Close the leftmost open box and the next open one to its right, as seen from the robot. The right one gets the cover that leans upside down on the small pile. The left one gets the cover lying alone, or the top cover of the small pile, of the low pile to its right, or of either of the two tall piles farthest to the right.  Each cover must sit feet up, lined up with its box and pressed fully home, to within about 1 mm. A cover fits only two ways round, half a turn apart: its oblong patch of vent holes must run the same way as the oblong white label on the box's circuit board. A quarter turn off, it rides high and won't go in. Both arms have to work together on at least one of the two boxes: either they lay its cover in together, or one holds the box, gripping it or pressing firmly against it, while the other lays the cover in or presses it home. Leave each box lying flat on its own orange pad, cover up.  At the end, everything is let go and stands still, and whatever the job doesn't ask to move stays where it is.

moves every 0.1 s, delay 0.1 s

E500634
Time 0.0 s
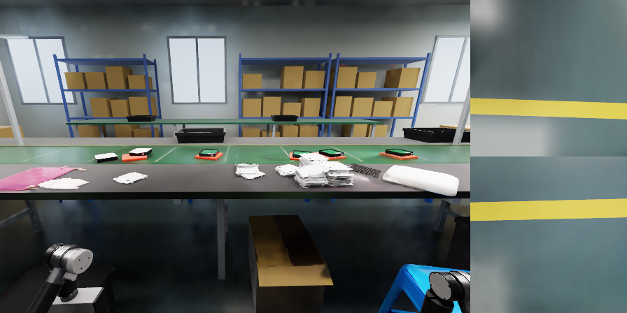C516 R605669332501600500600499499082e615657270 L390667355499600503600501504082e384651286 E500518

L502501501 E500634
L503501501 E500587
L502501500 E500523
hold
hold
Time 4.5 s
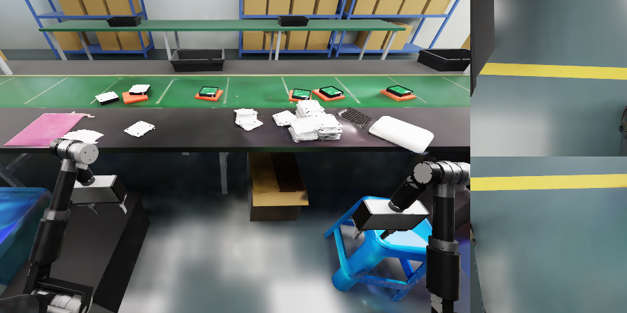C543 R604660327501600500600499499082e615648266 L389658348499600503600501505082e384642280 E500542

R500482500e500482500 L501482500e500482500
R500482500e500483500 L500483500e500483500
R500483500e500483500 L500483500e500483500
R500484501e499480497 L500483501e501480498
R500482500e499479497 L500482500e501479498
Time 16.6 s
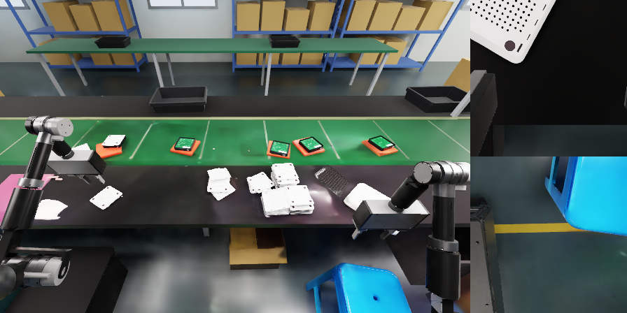C543 R604660327501600500600499500082e615648266 L358652383499598520600501501042e367627292 E500542

L473501527504500500492
L482507517502500500495
L490512508
L495511503
L499508500
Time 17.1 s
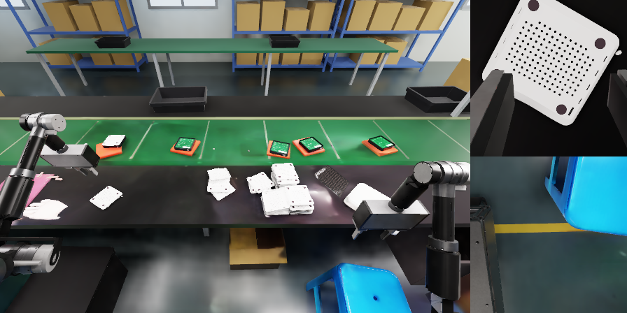C543 R604660327501600500600499500082e615648266 L349656391499597524600501501032e363622294 E500542

L500504499
hold
hold
hold
L502505503501503500500
L503511506501506500500
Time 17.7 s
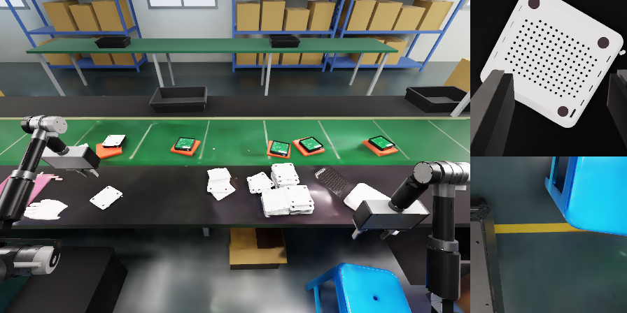C543 R604660327501600500600499500082e615648266 L349657391499597524600501500032e363622294 E500542

L507525512500512500508
L510535518500517500508
L512542521499520500510
L513546525499522500508
L511543520499518500506
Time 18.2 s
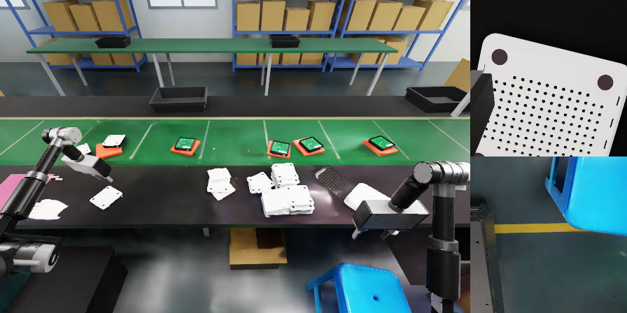C543 R604660327501600500600499500082e615648266 L354678402507597523594501466048e363619297 E500542

L509538515500515500505
L505529508500509500500
L501520502499503500500
L498512497
L497506493
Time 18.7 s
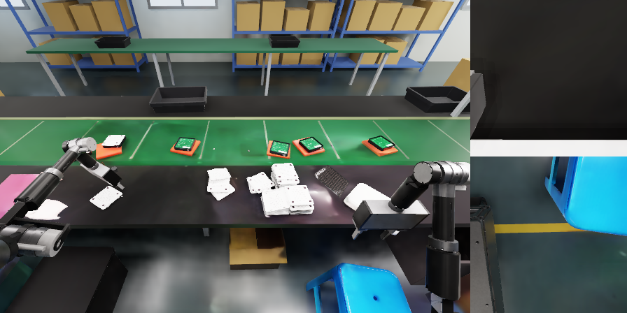C543 R604660327501600500600499500082e615648266 L356693406511597521588501452052e365615302 E500542

L494503490500498500500
L491502486500497500500
L488501481500494500500
L485501478500491500500
L484502475500490500500
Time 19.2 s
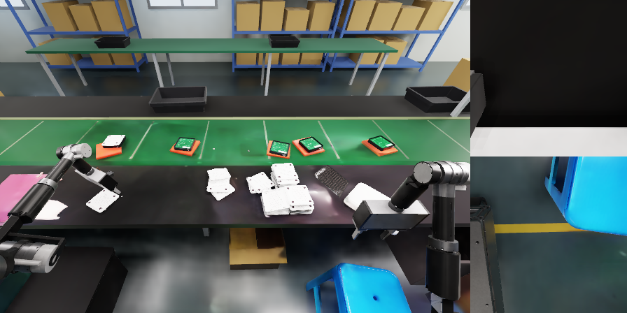C543 R604660327501600500600499500082e615648266 L352694398510597522591500460052e362622293 E500542

L485501472500489500500
L486501471500489500500
L487502472500490500500
L490502476500491500500
L492500479500492500500
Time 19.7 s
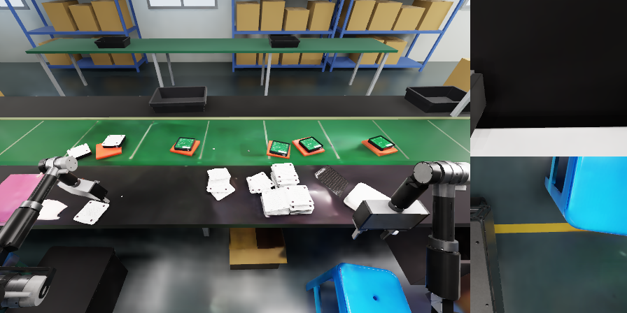C543 R604660327501600500600499500082e615648266 L345694384505597524598500479052e360632280 E500542

L495500485500495500500
L497501490500497500500
L498496495
L499491499500499500500
L500486499503502502500
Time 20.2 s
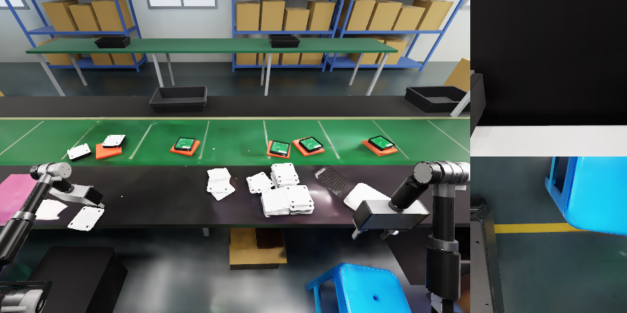C543 R604660327501600500600499500082e615648266 L344693379504597524599500484052e359637272 E500542

L500484496506506504500
L500487488511512508495
L500491481515517510495
L500497475517519511494
L498500473518520513495
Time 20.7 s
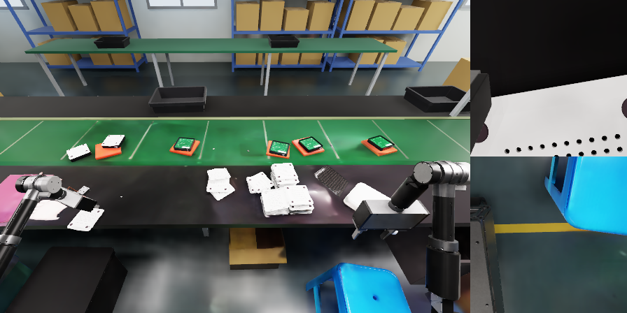C543 R604660327501600500600499500082e615648266 L344685374498590543592518466046e356642256 E500542

L499502469518521513493
L500500469519522513494
L499501468519522514493
L499502468519522514494
L499502468519522513493
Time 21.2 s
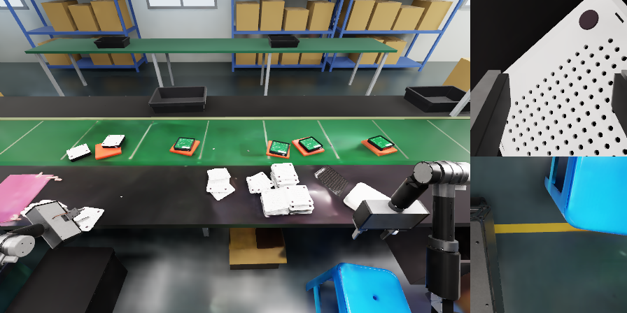C543 R604660327501600500600499500082e615648266 L345683360506562578558562446033e345637216 E500542

L498502467518521513494
L498503470516519512494
L499504474514518511495
L500505481508513509500
L502507486503508506500
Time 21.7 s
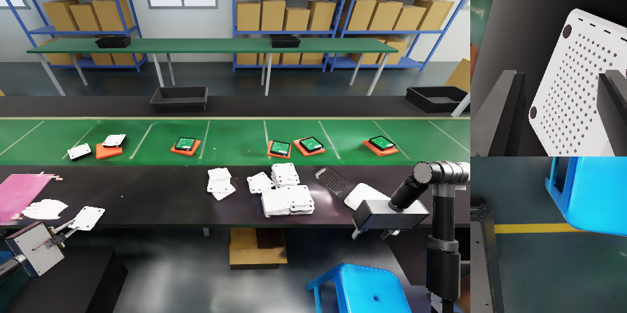C543 R604660327501600500600499500082e615648266 L344682348524539589525586456024e318608204 E500542

L500502494502504502500
L501501498
Le501501498
Le502503497
hold
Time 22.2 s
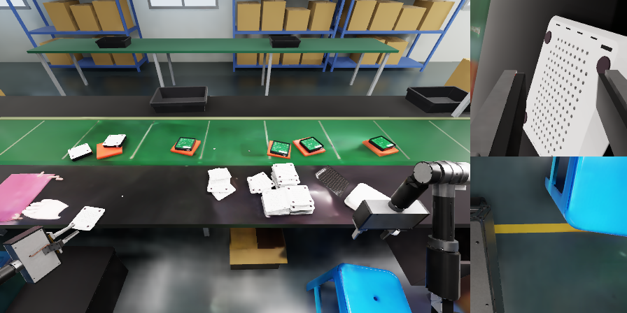C543 R604660327501600500600499500082e615648266 L346682346527537589522587456024e314601208 E500542

hold
hold
L499501500502499502500
L497503501505499504500
L493508502511498506500
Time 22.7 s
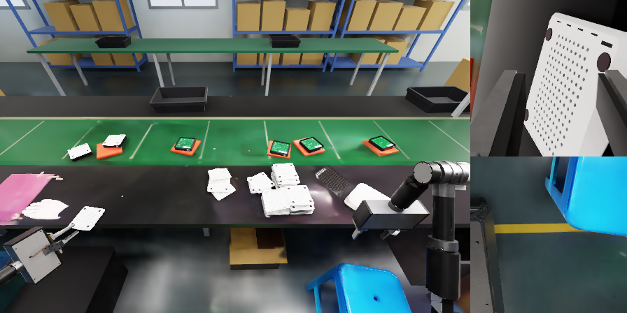C543 R604660327501600500600499500082e615648266 L345682346525535590520589460024e317606207 E500542

L490513503516498510500
L490516503517497511500
L490516504518497511500
L493515506514498508500
L496514508510498506500
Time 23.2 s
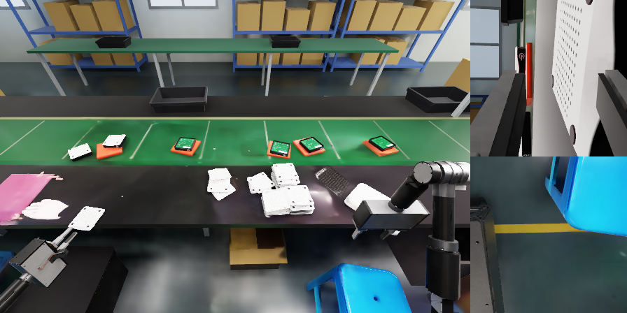C543 R604660327501600500600499500082e615648266 L339689348517511598504599488024e326620207 E500542

L499510511505499503500
L502506514
L503502513e507509509
L503500512e507508507
L501499508
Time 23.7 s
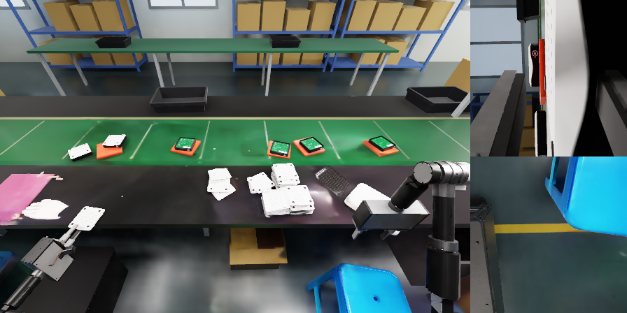C543 R604660327501600500600499500082e615648266 L339693354516505599499600495024e331628214 E500542

L501499504
L501500501501500500476
L501500500501500500476
L501500500500500500491
L500500500500500500491
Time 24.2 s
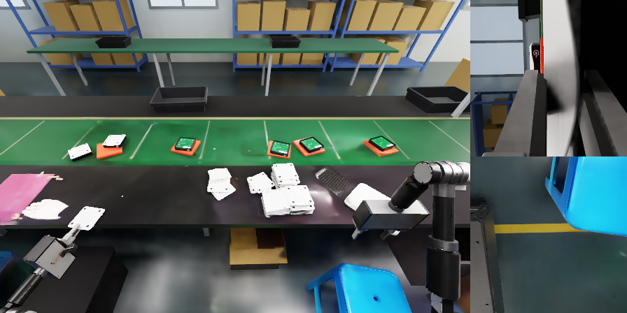C543 R604660327501600500600499500082e614648266 L339692355515504599499600496010e332629214 E500542

L500500500500500500491
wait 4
R495499504501499501500 L500496500
R489499507502497501500 L500493500
R477497515505494503500 L502484502
R466495522507492504500 L504477504
R459495527508490505500 L509468509
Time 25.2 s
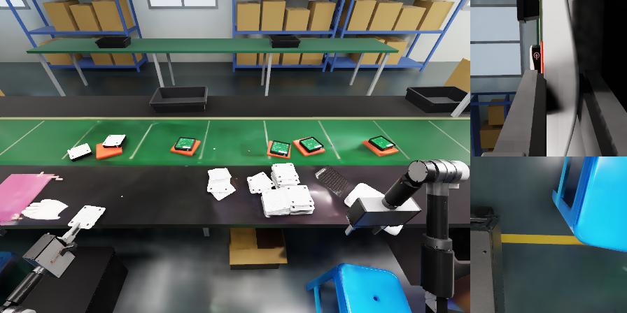C543 R595659333497600507600503507082e610648268 L340687356515505599500600495010e332629212 E500542

R454494531509488506500 L514462512
R453494531509488506494 L523466514499500500491
R452494531509488505494 L531473516498500500491
R451493531509488505500 L541481517498499500491e539531492
R450493532509488506500 L549489517497499500491e555541495
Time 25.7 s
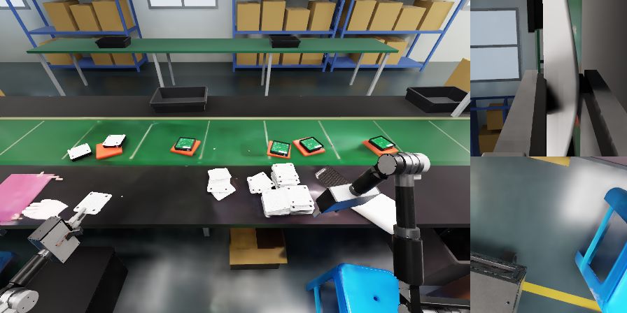C543 R570656351483596522595509531078e599647273 L354673364515509598498600491010e341634207 E500542

R451494531509488506495 L549492517496499500491
R452494530509488506495 L549493517496499500491
R453494530509488506495 L551493517497498499491
R453493530509488506500 L553494518497498499491
R453493530509489506500 L552494518496499499491
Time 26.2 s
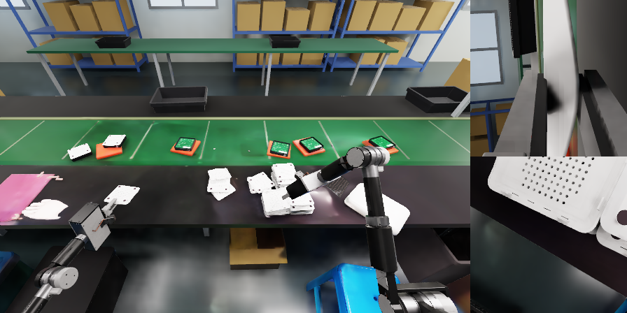C543 R544653368466588533583512554072e589644279 L383671373513518597496598482009e377652210 E500542

R453494530509489505500 L551494517496499500491
R452494531509488505495 L552494517496499500491
R451493531510487506495 L554495518496499499491e564501522
R452493531510488506495 L553494518496499499491e557496521
R453494530509489506500 L552494517496499500491
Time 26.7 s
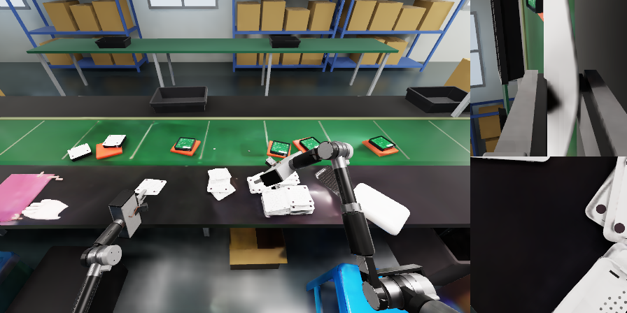C543 R517650386448576539567508574066e580639285 L410669382511527596495596474009e413656221 E500542

R453493530508488506500 L553495517496499500491
R453493530508488505500 L554495517495499500491e543488519
R457493527508490505495 L547495515496499499491e514496515
R462494523507491505495 L540495513497500500491
R474496516505494503500e497485515 L527497509
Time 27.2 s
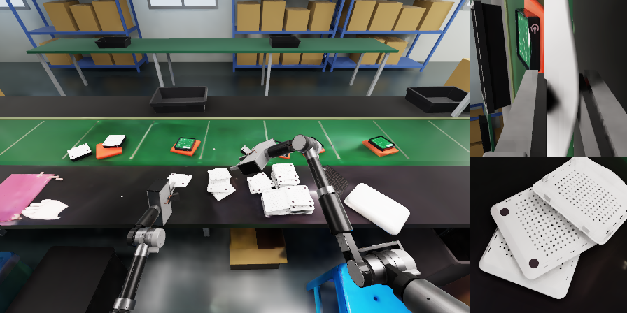C543 R493647401433564537549501587062e573631293 L435668390509535593496594465009e432653230 E500542

R485497509503497501500e502490511 L516498505e496501507
R495499504 L508499502e495502503
L502500501
hold
hold
